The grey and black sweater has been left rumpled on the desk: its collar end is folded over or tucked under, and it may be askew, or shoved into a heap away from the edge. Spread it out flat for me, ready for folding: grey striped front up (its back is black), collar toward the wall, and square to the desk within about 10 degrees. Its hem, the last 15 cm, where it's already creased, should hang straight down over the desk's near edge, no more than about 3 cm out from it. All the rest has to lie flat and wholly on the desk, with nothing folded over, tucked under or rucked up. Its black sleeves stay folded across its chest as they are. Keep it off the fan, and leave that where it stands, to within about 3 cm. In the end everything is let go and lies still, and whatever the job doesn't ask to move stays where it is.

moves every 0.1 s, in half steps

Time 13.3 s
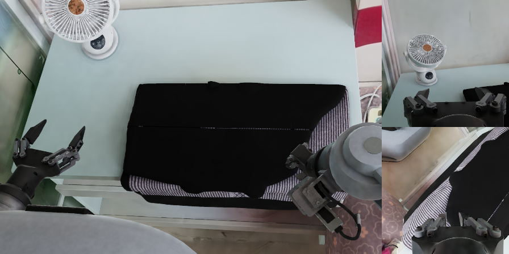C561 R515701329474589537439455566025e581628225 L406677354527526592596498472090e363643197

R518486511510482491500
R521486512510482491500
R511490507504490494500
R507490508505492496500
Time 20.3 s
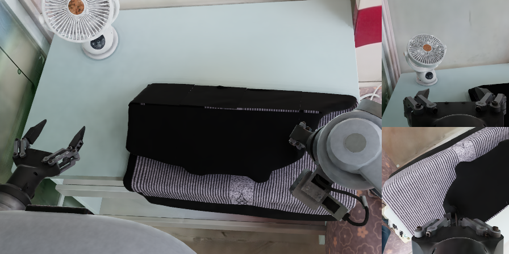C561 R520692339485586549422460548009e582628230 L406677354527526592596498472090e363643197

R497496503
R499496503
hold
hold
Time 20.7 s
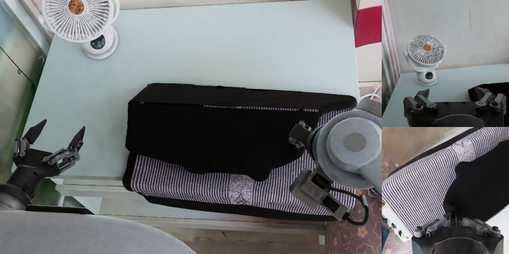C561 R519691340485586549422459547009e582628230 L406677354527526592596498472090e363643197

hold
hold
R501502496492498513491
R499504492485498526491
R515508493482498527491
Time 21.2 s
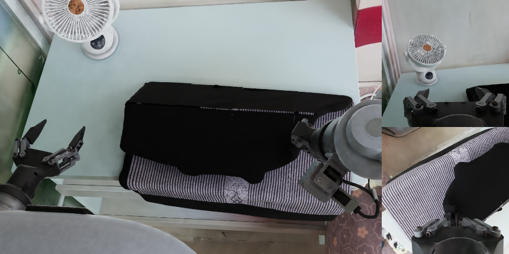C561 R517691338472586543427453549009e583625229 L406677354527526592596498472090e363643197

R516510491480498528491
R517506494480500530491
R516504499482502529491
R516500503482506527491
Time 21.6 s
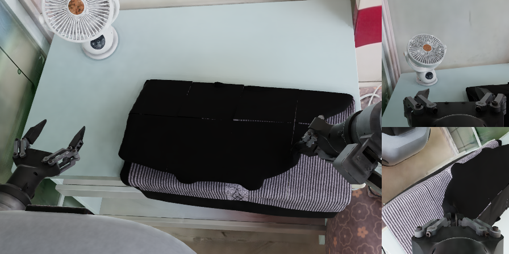C561 R517691336452583530438444555009e584623230 L406677354527526592596498472090e363643197

R514496504480508528491
R511494503480508528491
R511492501479510526491e504494520
R511492501479510526491e504496520
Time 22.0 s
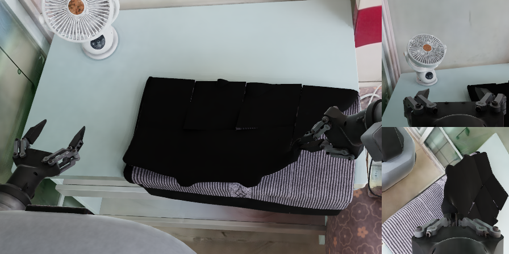C561 R517688336437575522454441566009e585623233 L406677354527526592596498472090e363643197

R509492501478508528491
R508500499486506515491
R506504500
R503504497
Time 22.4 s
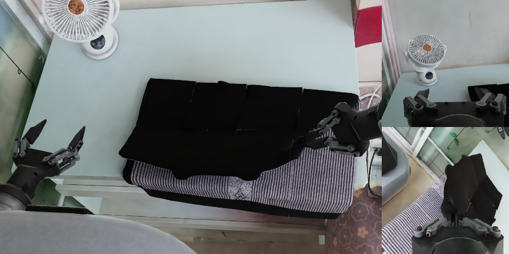C561 R518687337431570518461443572009e585624235 L406677354527526592596498472090e363643197

R503504497
R503504497
R503506497
R501504497
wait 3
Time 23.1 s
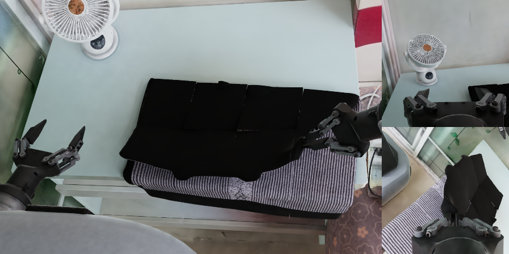C561 R518687336431570518461443572009e584624236 L406677354527526592596498472090e363643197

R504482524502496493491
R505462547505494484491
R503448568508492480491
R502452571508492480492
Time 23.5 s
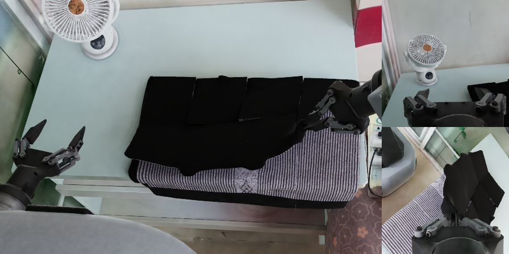C561 R520682344439578516451447569009e584626245 L406677354527526592596498472090e363643197

R502462577511494482492e497494575
R503470581513494481491e499486574
R499480555510496491491
R498492551505496490491
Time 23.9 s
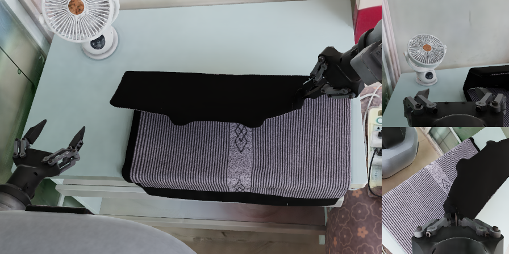C561 R521677357448583519442449564009e582626257 L406677354527526592596498472090e363643197

R503502562503494484491e486496568
R497500549503496491491e496482552
R500510546501496489491
R502520558499496485491
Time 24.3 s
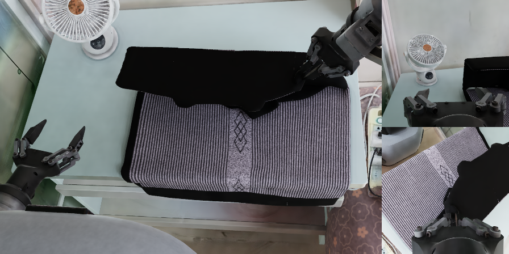C561 R522678368455587520436454561009e580625268 L406677354527526592596498472090e363643197

R497514543499496492491e488488548
R499520540500496494491e494480540
R505530553501496491491
R500524540
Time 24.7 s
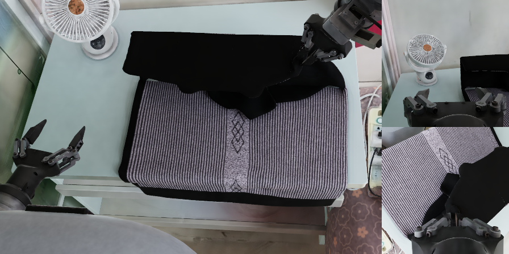C561 R523681378460589520432457559009e576624278 L406677354527526592596498472090e363643197

R497528537499500498491
R501540548501498497491e487484538
R496530533e499472528
R503530528501498497491
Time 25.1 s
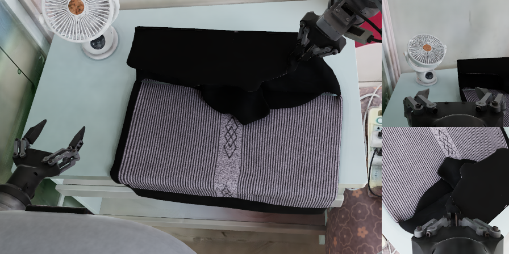C561 R523688386461590520431457558009e574622284 L406677354527526592596498472090e363643197

R503532541
R499526530
R497522524502498499491e492488520
R496524527e494486519
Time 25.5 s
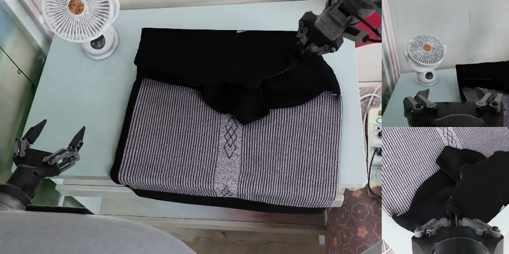C561 R523694392461590521430456557009e571623289 L406677354527526592596498472090e363643197

R497524524
R497514516
R498510513503498501491
R498510513
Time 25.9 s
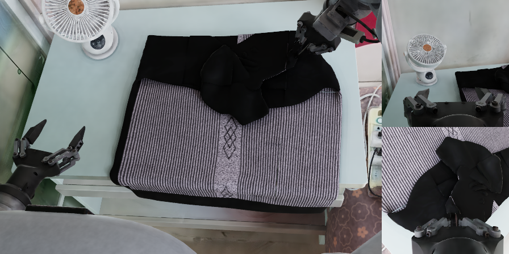C561 R523697395461589521430456556009e569622291 L406677354527526592596498472090e363643197

R497512509
R496510508e499488509
R496508508e499484511
R499506509
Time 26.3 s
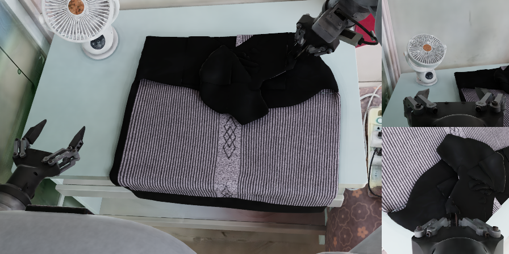C561 R523700396461589521430456556009e569621293 L406677354527526592596498472090e363643197

R499506509
R497504509
R496500508
R497498505
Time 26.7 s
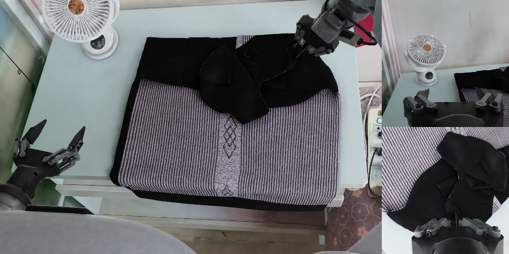C561 R523702397461589521430456556009e568622294 L406677354527526592596498472090e363643197

R497496505
R497496505
R497496503
hold
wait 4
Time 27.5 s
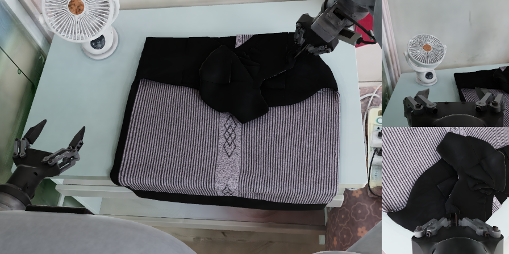C561 R523701397461589521430456556009e568622294 L406677354527526592596498472090e363644198

R497496499 L524506515500502500460
R496496499 L550512532500504500460
R495494497500498500491 L562512541502506499460
R494494496 L561512539504506499460
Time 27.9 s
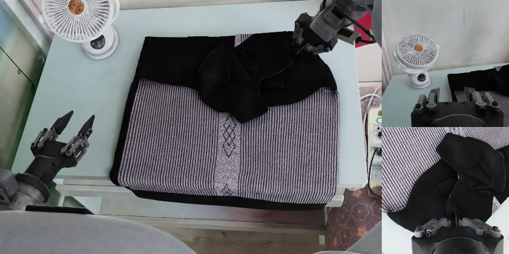C561 R522700397461589521430456555009e568621294 L415679359530526592595499469043e364651205

R494494496498498501491e502482508 L561516539502504499460
R494496496e502480508 L563516538500504500463
R499498496497498499491 L564512540502506499478
R499498496 L564514540502506499493e509538560
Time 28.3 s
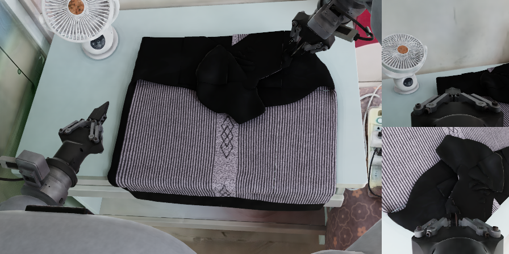C561 R520699397460589520429456555009e568619295 L427682367533525591594500466000e368660215

R497496497 L561516539e507534561
R497498497497498499491 L566516533502506499500
R494496496 L569518530502508499500
R492498496500496500491e502484506 L565518525501506497500
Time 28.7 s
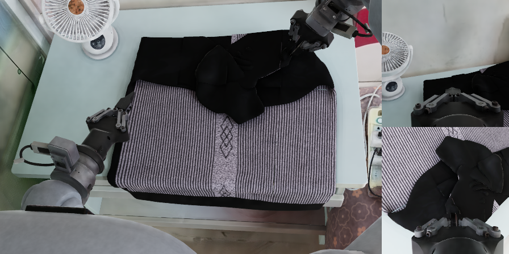C561 R520698397460590519428457555009e568618296 L440686374537524590593500462000e371666225

R494498496e504482505 L566518516501506497500
R498498494 L570522509500508500500e505516542
R498498494498498501491 L570524507500508500500e500514544
R498500494 L570522502502508499500
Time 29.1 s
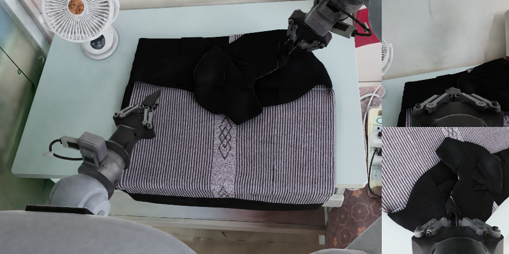C561 R519697396459589519428456554009e568616296 L453690376541523588591500458000e374669233

R499500496 L571526498502508499500
R499500496 L570526496500508500500
R497498497497498499491e500486506 L568526497500508500500e507510540
R496498495e501482508 L573524497501508497500e504510545
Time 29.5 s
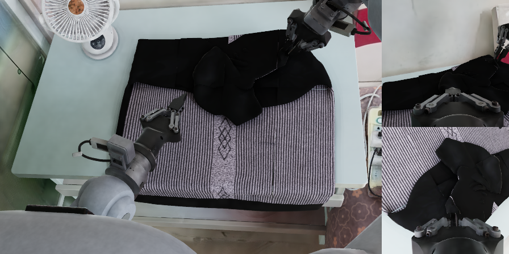C561 R518696396460590518427457553009e568614297 L467695375546522586588500453000e378672238

L566524497500508500500
R501502496 L563526498500508500500
R499500496 L557522500500506500500
L551522500500506500500e503506541
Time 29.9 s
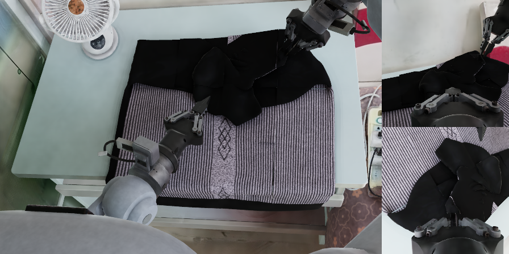C561 R518696396460590518427457553009e569613297 L478700375550522584586499449000e381673244

L534510500e488502542
L526510502
R499500496e500486506 L527510500500504500500
Re500484506 L527510500
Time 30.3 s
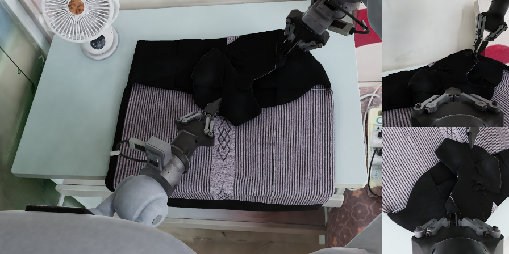C561 R517696396460590517427457553009e569612298 L483702375551523583585500447000e381674250

L521506501e493500530
R500500500498498501491 L519504500500504500500e488498533
L517502501
L513504500
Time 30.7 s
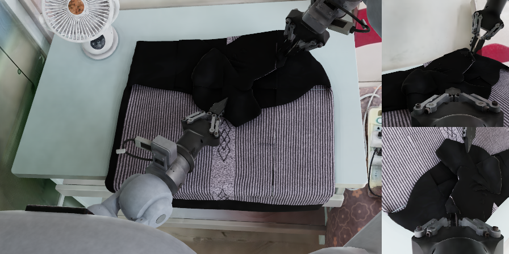C561 R517696395459590516427457553009e568612298 L486704375553523582584500446000e380674254

L515504499
L515502499e494498525
L513500502e488496529
Re503486503 L509500501
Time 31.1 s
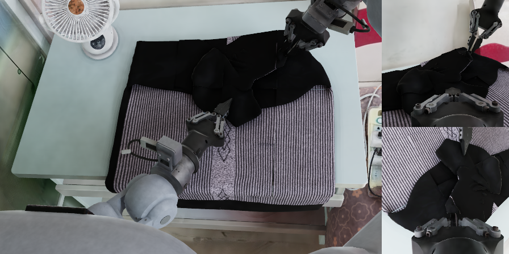C561 R517696396459590516427457553009e569611298 L489704375553523582584500446000e380673257

Re503488501
hold
hold
hold
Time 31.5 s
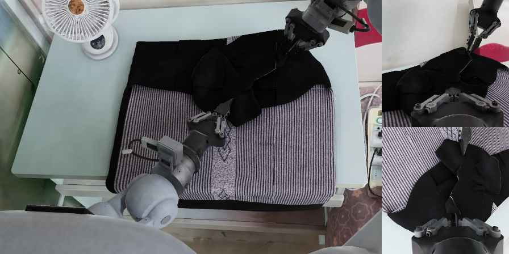C561 R517696396459590516427457553009e569610299 L489704375553523582584500446000e380674258

hold
L506514511504502499500
L513530521505502496500
L518532530
L523520532502500499500
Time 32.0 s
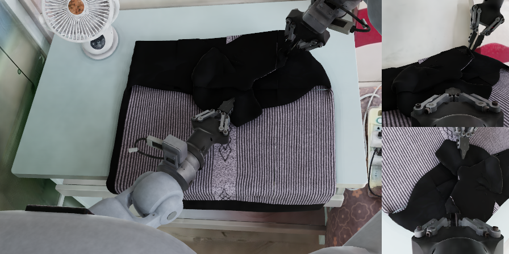C561 R517696395460590516427458553009e569610299 L491708380554519582584500445000e383674262

L525508538e519498551
R499500503 L525506538e514496554
R500510506 L523502539
R501520508e492496509 L520500536
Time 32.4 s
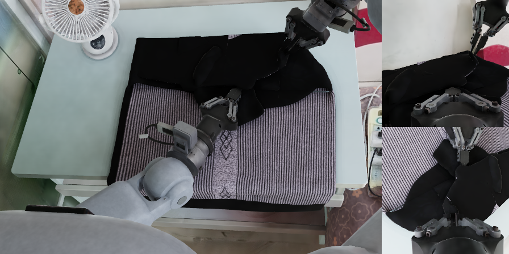C561 R518697397460590517427457553009e568610299 L496708387554518582584500445000e387673270

R499518503e496494506 L513502521
R493524498500498500491 L511500520e503492535
R489526499 L511500522e500490540
R489532497 L514498523
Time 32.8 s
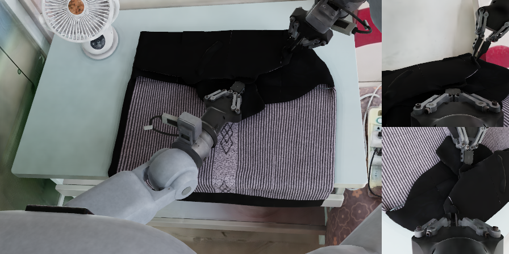C561 R520699400460590519428457554009e567610300 L498708391554518582584500445000e388672276

R485524492 L509500514
R484522490 L508502510
R484524490 L508502512e500492525
R484524490 L509500514e498490532
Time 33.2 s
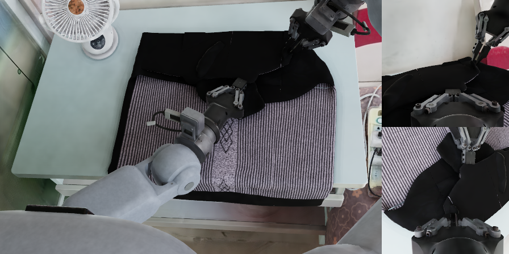C561 R520701401460590519428456554009e566610302 L499707393554519582584499445000e389672279

R484524489e494496508 L508500512
R484524489498494501491e494494508 L506500513
R484522489 L507498515
R481520487 L506498513
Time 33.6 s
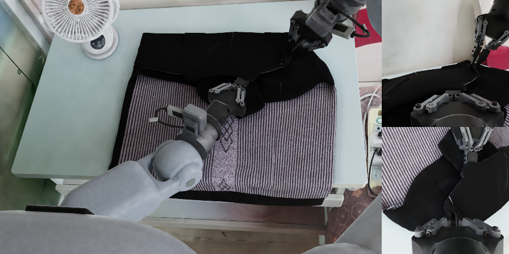C561 R520703402460590520428456553009e565610303 L501708395554519582583500445000e389671282

R480516485 L503498510e496492520
R482514485 L500498506e494492519
R482514483 L501498504
R480514483 L499498504
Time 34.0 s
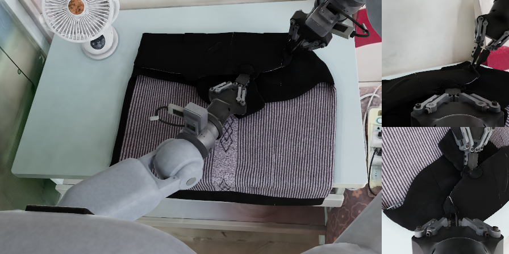C561 R520704402460590520428456553009e565610303 L501708395554519582583500445000e388670284

R480514483 L499498504
R480514483 L499498504
R480514483 L499498504
R482514483 L499498504
R482514483 L499498504
R480514483 L499498504
R480514483 L499498504
R480514483 L499498504
R480514483 L499498504
R474512483498496501491 L485498505
R467510483 L470496506
R467508481500494500491 L464498506
R473508482 L466498507
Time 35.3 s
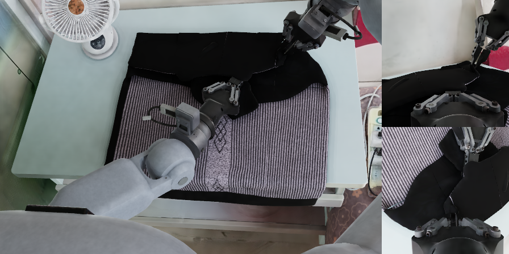C561 R517703402460589521427455552009e565610303 L497707395555519581583500444000e385669284

R480510483 L470498506
R487510485 L479500507e482492510
R489512487499498498491 L481500506e483492512
R491512486e504490499 L482500508
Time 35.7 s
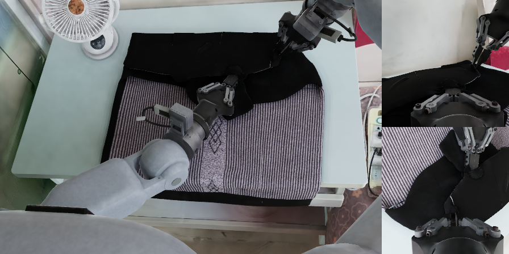C561 R514703401460589522427454552009e565609302 L494707395555519581583499444000e381668285

R491510486e503488501 L479500507
R496510487 L479500507
R496510487 L477500507
R496510487 L477500507
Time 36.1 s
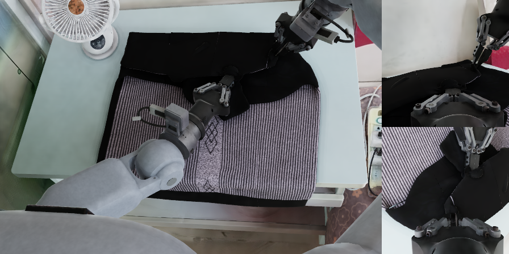C561 R512702401459589522427454551009e566608303 L492707395555519581583500444000e379668285

R500512487 L482500508
R504512488 L486500509
R504512488 L488502508e494496508
R504514488 L488500508e494496508
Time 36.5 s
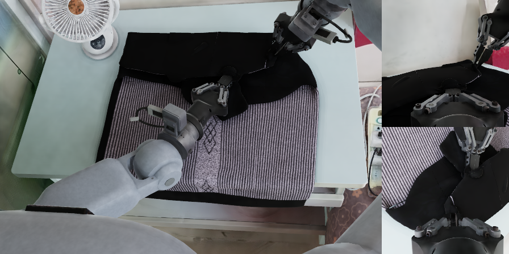C561 R512702401459589522427454551009e566608303 L491707395555519581583499444000e378667285

R507514489 L490500508
R505512490 L492502507
R505510490 L494502506
R506510492 L494500506
R506510492 L496500506
R506510492 L495500504
R503510491 L497500503
R503510491 L497500503
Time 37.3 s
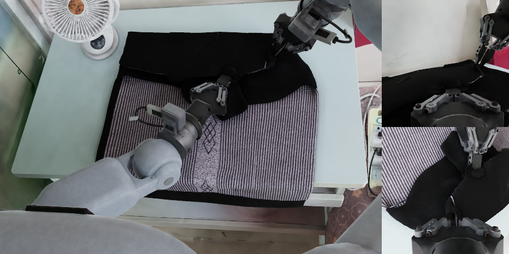C561 R512702401460589522427454551009e566608303 L490707396554519582583500445000e378667285

R506510492 L497500503
R506510492 L497500503
R504510492 L497500503
R504510492
R504510492
R506508492500498500523
R504504492500498500523
R503498495500500500518
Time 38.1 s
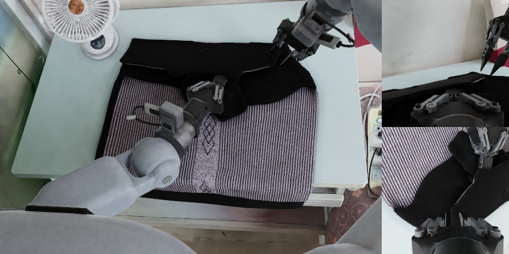C561 R514705398461590520426456551029e566608302 L488707397553519583584500446000e378667286

R496482506503502501505 L512498492
R506470506 L513498494
R514460504 L513498496
R523446501 L509496501
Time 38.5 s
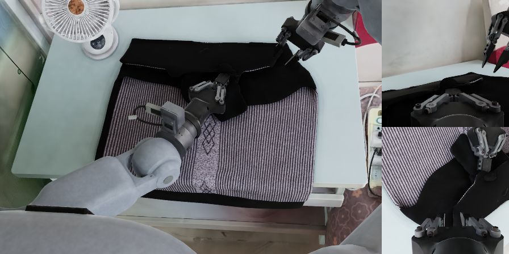C561 R517701396461590519426457552031e569606300 L490707397554519582584500445000e378667286

R527438498 L504496505
R534434493507500502500 L503492510
R538436488509500503500 L504488513e500492519
R521456493507500502500 L504488511e497492518
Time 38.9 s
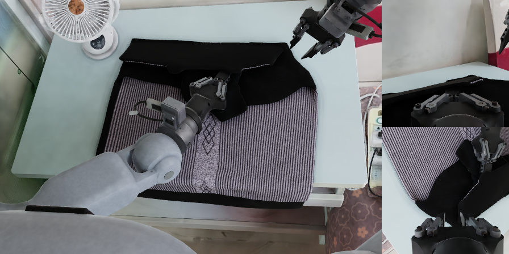C561 R525692392461590521426456551031e575602292 L490705399554519582584499445000e378666288

R522460491507500502500 L502482514
R530454482511500503500 L501480516
R538456488511502501500 L503476516
R530460482511500501500e529478453 L503472522
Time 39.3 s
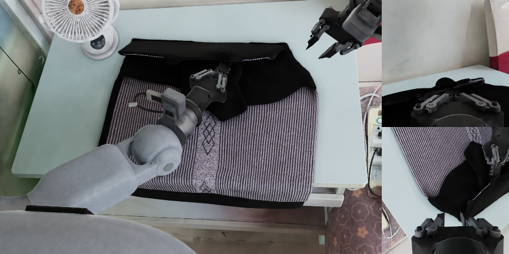C561 R532686387462589525426454549031e581599284 L491702402554519582584500445000e379665291

R532458475513498502500 L505468528
R538468475511500501500 L505468528
R529470474511500503500 L508468531
R529466467515500501500 L507470535
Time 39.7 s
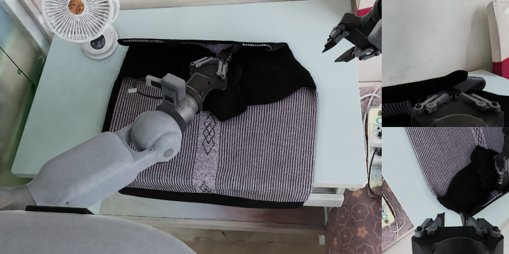C561 R540682380462587531425451545031e586596272 L492696407554519582583500445000e380664294

R530472475513502500500 L504474532
R519476475511500503500 L506478538
R524472469513498502500 L509482546
R535474465513500500500 L509478560
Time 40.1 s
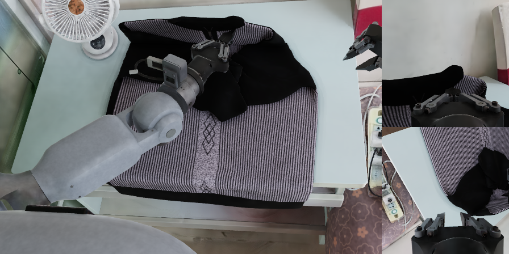C561 R548679372463585537425449542031e590594260 L494691415554519582583500445000e383662299

R521476474513500502500 L508484563
R505482490509500501500 L504496539
R501486497 L500502534
R499484503507500502500 L504506532e516482529
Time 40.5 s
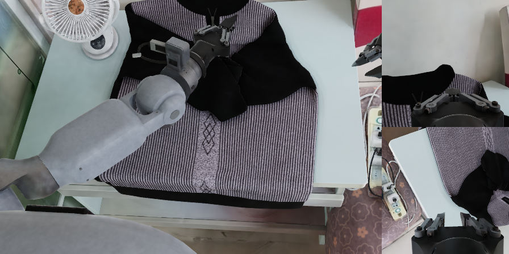C561 R550678368463584539425448540031e591593253 L495690424554519582583499445000e387659304

R505484503507500502500 L504500537e514480531
R501486504 L503502522
R496486508 L505506515
R497486509 L505508515
